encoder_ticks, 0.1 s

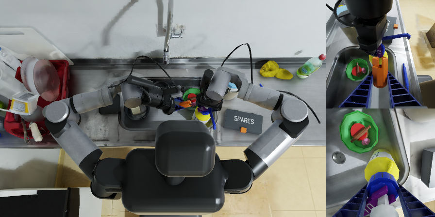R joints -94 -72 77 -113 -99 81 -7, 336 -187 203, 4 0 -100, -32 -95 -1, 56. L joints -81 66 -61 -119 108 41 111, 321 -64 304, 2 -81 -59, -100 -2 0, 28. Camera -18 29 1218, 33 0 -94, -1 -100 0
976,1234,2922,760,918,2968,1965,56,1126,2798,1354,689,3281,2512,3314,28

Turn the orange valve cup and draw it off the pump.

976,1234,2922,759,918,2968,1965,22,1126,2798,1354,689,3281,2512,3314,0
